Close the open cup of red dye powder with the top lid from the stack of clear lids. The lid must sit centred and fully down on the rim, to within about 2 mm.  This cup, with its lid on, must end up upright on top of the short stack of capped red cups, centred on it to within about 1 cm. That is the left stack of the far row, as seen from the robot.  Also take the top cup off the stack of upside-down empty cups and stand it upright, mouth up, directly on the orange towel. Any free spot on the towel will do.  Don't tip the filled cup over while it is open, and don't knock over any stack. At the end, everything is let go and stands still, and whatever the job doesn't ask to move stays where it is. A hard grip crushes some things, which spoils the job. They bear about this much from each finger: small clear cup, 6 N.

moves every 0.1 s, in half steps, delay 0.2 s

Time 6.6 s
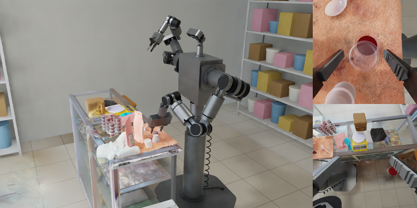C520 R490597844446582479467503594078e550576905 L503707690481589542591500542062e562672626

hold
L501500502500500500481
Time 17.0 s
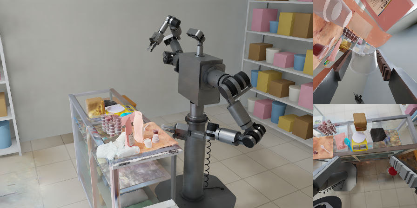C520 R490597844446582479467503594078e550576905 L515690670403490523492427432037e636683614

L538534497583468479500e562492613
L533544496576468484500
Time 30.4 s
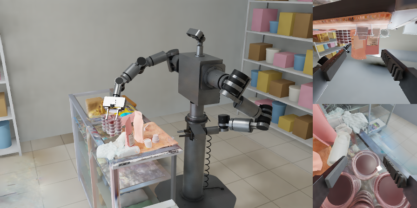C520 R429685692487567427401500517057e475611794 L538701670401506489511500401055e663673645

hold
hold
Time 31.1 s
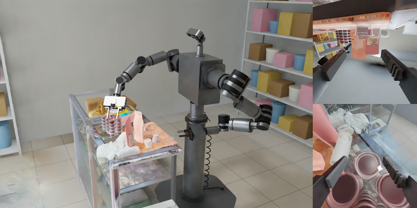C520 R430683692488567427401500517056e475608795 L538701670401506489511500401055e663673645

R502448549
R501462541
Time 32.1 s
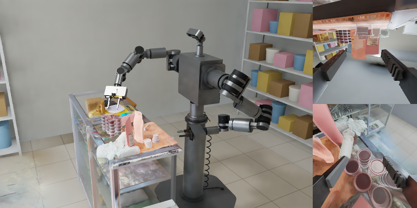C520 R430670703487567427402500517056e471593808 L538701670401506489511500401055e663673645

hold
hold
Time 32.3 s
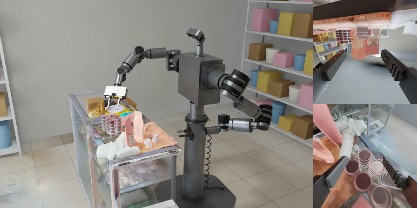C520 R430670703487567427402500517056e471593808 L538701670401506489511500401055e663673645

hold
hold
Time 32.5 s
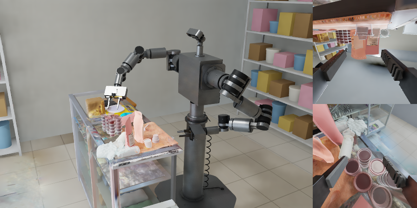C520 R430670703487567427402500517056e471593808 L538701670401506489511500401055e663673645

hold
hold
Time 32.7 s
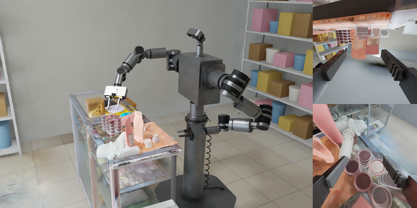C520 R430670703487567427402500517056e471593808 L538701670401506489511500401055e663673645

done
